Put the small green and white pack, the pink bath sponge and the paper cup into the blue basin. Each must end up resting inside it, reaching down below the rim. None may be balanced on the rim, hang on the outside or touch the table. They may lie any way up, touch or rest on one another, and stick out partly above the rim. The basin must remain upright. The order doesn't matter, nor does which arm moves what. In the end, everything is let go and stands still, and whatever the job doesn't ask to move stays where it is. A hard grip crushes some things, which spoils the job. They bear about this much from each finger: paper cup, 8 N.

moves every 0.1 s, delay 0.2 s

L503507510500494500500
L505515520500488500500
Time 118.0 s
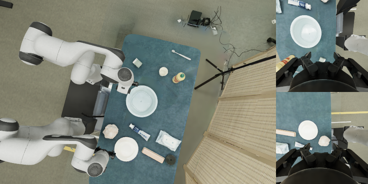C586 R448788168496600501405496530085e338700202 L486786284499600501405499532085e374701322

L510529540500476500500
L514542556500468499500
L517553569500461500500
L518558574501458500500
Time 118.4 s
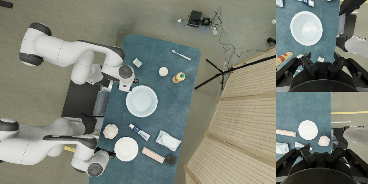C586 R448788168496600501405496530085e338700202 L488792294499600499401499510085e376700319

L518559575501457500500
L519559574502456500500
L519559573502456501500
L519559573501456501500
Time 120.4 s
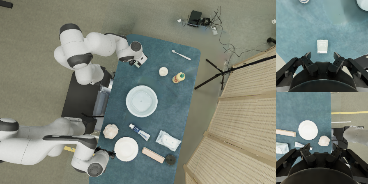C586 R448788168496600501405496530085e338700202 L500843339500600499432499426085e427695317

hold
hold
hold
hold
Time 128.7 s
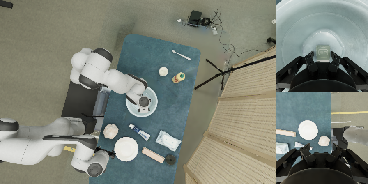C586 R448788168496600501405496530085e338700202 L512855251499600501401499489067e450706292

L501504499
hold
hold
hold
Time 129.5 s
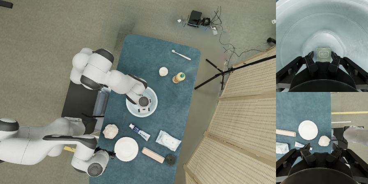C586 R448788168496600501405496530085e338700202 L513857251500600500401500488067e451707291

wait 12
L498499500
L498500500
L498500500
L498500500
L498500500
L498500500
hold
hold
hold
hold
hold
hold
R498509500502500499460 L500487500
R496517499504499498460 L500474500
R494530499507498497463 L499450499
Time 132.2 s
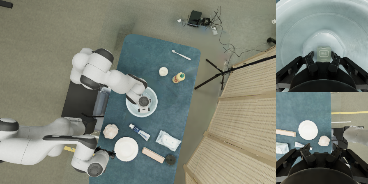C586 R448788168496600501405496530081e338700202 L513856251500600500401500489067e450706292

R492542499509497496472 L497430498499500499500
R490552500512497495481 L482422489495502499477
R488559502513497494491 L467421481493505499477
R488563502515496493500 L445442469490508499480
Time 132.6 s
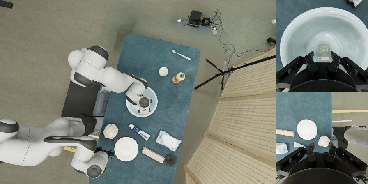C586 R445798166499600508404496528044e339700200 L512838249500600500401500489059e437700296

R487565503515496493500 L430463462488511500490
R489563503514496494500 L421483456486512500500
R491560504512497494500 L418495454486513500500
R494554504510497496500 L422499453485512499500
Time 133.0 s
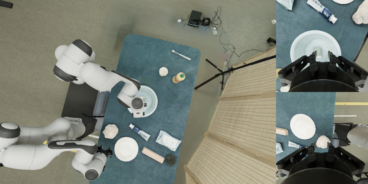C586 R441815166504597522403498525044e343698195 L493826237498599489400498500044e420694300

R496550503508498497500 L425500452485512499500
R498541502505498498500 L427499452484512499500
R500535501503498498500 L429499451484512499500
R500523501 L435504454485511499500
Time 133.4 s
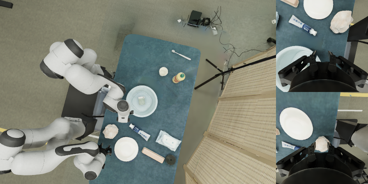C586 R440827166507595529403499524044e351695190 L471826224494597478401497511044e411693302

R501515502 L440510458486510499500
R501508502 L462519472491506498500
R501504502 L481528483494503498500
R501503502 L498526492498501498500
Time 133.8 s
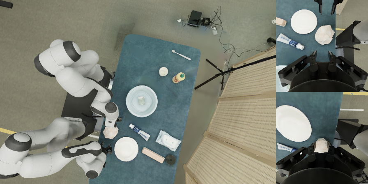C586 R439832166506595530403499523044e357694186 L450827211490593465403498523044e408693301

R501503501 L506520495
R501503502 L508513494
R500503502 L507506492
R499503501 L507504491
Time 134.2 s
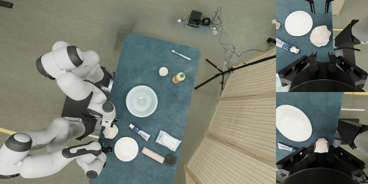C586 R440833166507595530403500523044e358694186 L448832212490593465403499525044e410694298

R499502501 L507503492
L505504493
L503504496
L502503498
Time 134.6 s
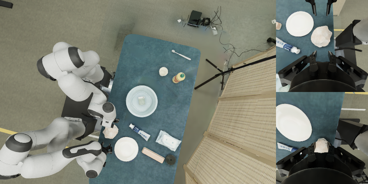C586 R440833167507595530403500523044e358694186 L450833210491593464403500524044e412694296

hold
hold
hold
L499498500
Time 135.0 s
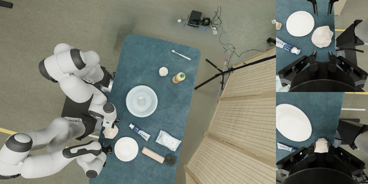C586 R440833167507595530403500523044e358694186 L450834210491593464403500524044e413694295

L499498501
L499498501
L499498501
L499498501
L499498501
L499498501
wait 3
L499501502
L499501502
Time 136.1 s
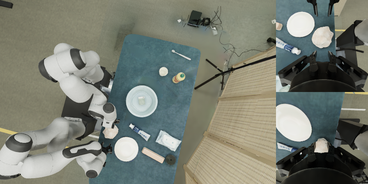C586 R440833167507595530403500523044e358694186 L450833209492593463403501524044e413694295

L499501502
hold
hold
hold
R501512500 L499513498
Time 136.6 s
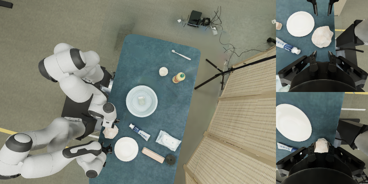C586 R440833167508595530403501523044e360694185 L450833210491593464403500523044e413694294

R502525501 L499526496
R502543501 L500543493
R499557500 L502557489
R498561502498499504500 L502561481
R498559502497498506500 L502561475
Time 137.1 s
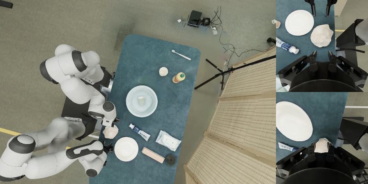C586 R442840169512594533403504525044e368694184 L449839211492592462403500522044e417696289

R503543505496497505500 L502547469
R508529509496497504500 L501534465
R511517513497497503500 L501522465
R511510518498498501500 L500514466
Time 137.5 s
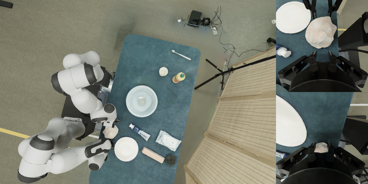C586 R441854172509595531403501525044e388695185 L448853205491593464403499523044e427702276

R509506515 L501510474
R506504513 L499508477
R505502512502497501500 L498506479
R505502512502497501500 L498505479
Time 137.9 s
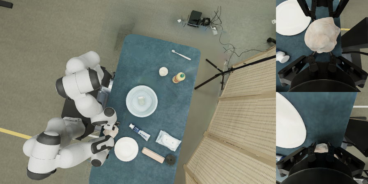C586 R442855174509596528403501525044e394696187 L449854203492593464403501523044e429705272

R505502512502497501500 L497505480
R505502512502497501500 L497505480
R505502512502497501500 L497505480
R505502512502497501500 L497505480
R505489511502497501500 L497492481
R505477511502497501500 L497480481
R505454512503498501500 L497457482
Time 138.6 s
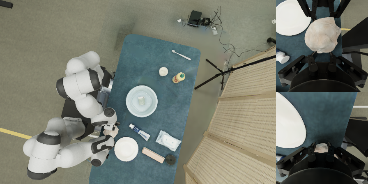C586 R442855173508596527403501524044e391695186 L449854202493593465403501523044e428704273

R503433514504500500500 L496436485
R504417521505501498500e368495498 L497419491497501502500
R505407528506501497500 L499409497497501502500
R517417542504501497500 L512418512497501502500
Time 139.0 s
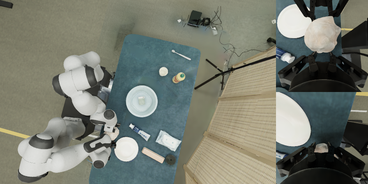C586 R445845171505596527403499522044e378694185 L451844200494594466402501522044e423700281

R528432554 L523432524498502502500
R540458565 L534456535499502503500
R549478569500499504500 L542475540500503503500
R555492571501499505500 L548488542500503502500
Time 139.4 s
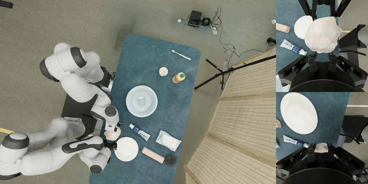C586 R455822181512595529403505523044e358694186 L461823210494593463402501520044e413694300

R560501571501500506500 L553494542500503501500
R563506569501500506500 L556495541500503501500
R565508568501500506500 L557494540500504501500
R566508567500500505500 L558493539500504501500
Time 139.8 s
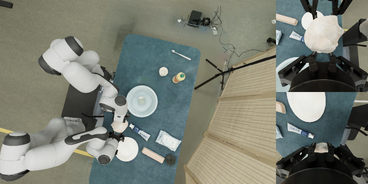C586 R469819196511595530403504523044e366693188 L475823224493593463402501520044e412693306

R567508567500501504500 L560493538500504501500
R568508567500501504500 L562494538500504501500
R568509568500501504500 L562497538500504502500
R569509568501501503500 L563499539501504502500
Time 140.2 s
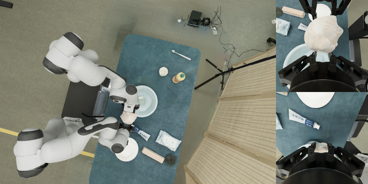C586 R488819214510595530403503522044e385694193 L495821242494593463402502519044e416693308

R569510569501501503500 L563500539501505502500
R564517565501501504500 L559509536501505502500
R559524562501501504500 L554517532501505503500
R542532547501500504500 L537527517501505503500
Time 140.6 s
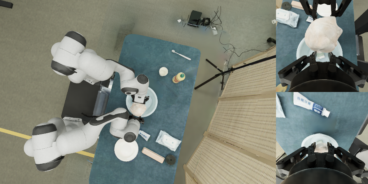C586 R504819227510595529403504523044e399698198 L511820256496592462402503519044e423694307

R527536534501500504500 L522532504501505503500
R515528523501501504500 L510526492500505503500
R510517518 L505516487499505503500
R509507517 L504507486499504502500
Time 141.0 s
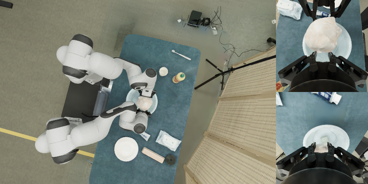C586 R513829235507595529403501522044e411704202 L519828264493593464402501520044e432696303

R508501517 L503502486499503501500
R507499517 L502501486499503501500
R506499517 L501501486499503501500
R506499517 L501501486499503501500
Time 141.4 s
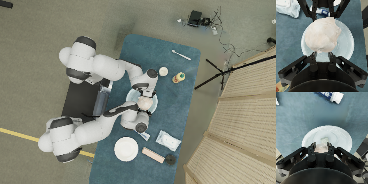C586 R513830235507596529403500523044e413705203 L520829264493593464402501521044e435697302

R506499517 L500501486499503501500
R507509517 L502512486499503501500
R508519517 L504523486499503501500
R508531517 L505535486499503501500
R508540517 L505544486499503501500
R508541517 L504545486500503501500
R509539517 L504542486500503501500
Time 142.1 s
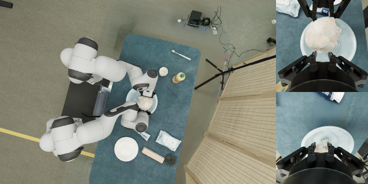C586 R513835235507596528403500524044e416707204 L520835263493593464402501521044e438699300

R510531517 L505534487499503501500
R510524517503498499500 L505527487499503501500
R510514517503498499500 L505518487498503501500
R510507517503498499500 L504511487498503500500
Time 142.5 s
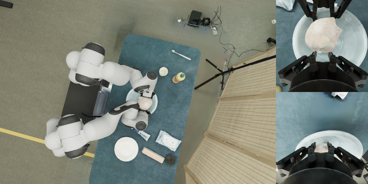C586 R513846235507596528403500524044e421711206 L520845263492593465402500521044e444702296

R508504517503499499500 L503506486498502500500
R507504516503499500500 L502505486
R507504516 L502505486
R507504516 L501505486498502501500
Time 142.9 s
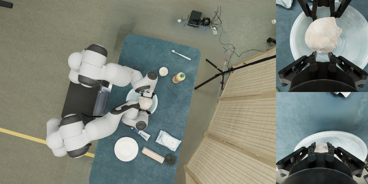C586 R514847235507596528403500524044e422712206 L521847264493593465402500521044e446703295

R507504516 L501505487498503501500
R507504516 L501505487498503501500
R504502509 L501502494498503501500
R501500503 L501499500498503501500
R498494497 L500491506
R495489491 L498483511
R491477490 L496472514
R486467490 L493463516
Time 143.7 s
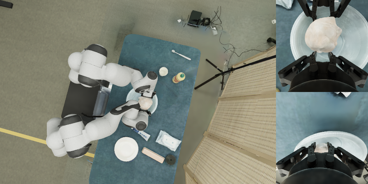C586 R514846234508595529403501524044e421711205 L521845264493593463402501522044e444702296

R484451493 L492448515
R483439495 L492436513
R482432480500498502540 L506437525504509500540
R480430465499499503540 L519444540508517499540
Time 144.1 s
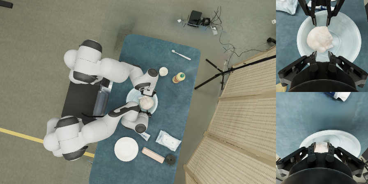C586 R514836233509595531403502523044e416707203 L521834266492592462403501524044e439699301

R477445441498500503537 L536465557512525498539
R475461424498501503528 L550484569514531497529
R474476417498501504520 L558499573515535495520
R473485418498499504511 L562509575516538495510
